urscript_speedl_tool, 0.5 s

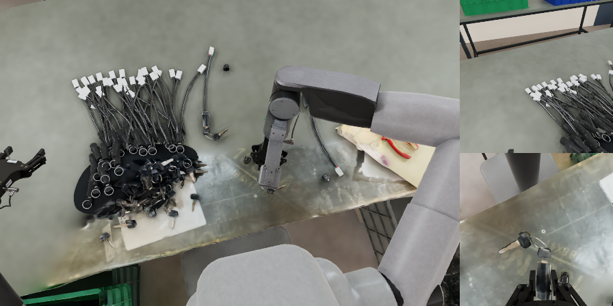R 92 900 233, -8 95 -31, -97 0 23, 19. L -476 796 238, 9 59 81, 99 0 -11, 70. Camera 997, 0 96 29, 100 0 0

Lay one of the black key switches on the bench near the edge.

speedl(in_tool([0.030, -0.006, 0.077, 0.32, 0.27, -0.55]), a=5) # right
rq_move(255) # right
speedl(in_tool([0.000, 0.000, 0.000, 0.00, 0.00, 0.00]), a=5) # left
rq_move(0) # left
